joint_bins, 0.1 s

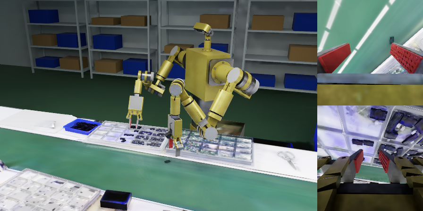R joints -55 98 -148 95 22 -92 3, 501 -32 81, 26 37 -89, -89 45 -7, 37. L joints -121 -83 108 -117 -26 143 -33, 408 429 113, 0 -1 -100, -1 -100 1, 83. Camera 958 1672 870, -33 -88 -34, -94 35 0

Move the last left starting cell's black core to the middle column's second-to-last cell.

129 130 126 127 130 123 113 120 128 128 128 128 128 128 128 255
